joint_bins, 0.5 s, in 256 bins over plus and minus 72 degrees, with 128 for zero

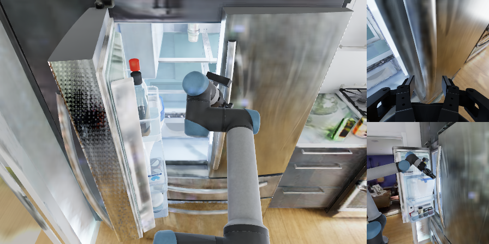R joints -186 -104 93 -121 -112 23, 510 -13 546, 57 -43 -70, -61 -80 0, 45. Camera -268 146 1106, 77 0 -64, 0 -100 0

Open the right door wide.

127 135 120 129 123 132 135
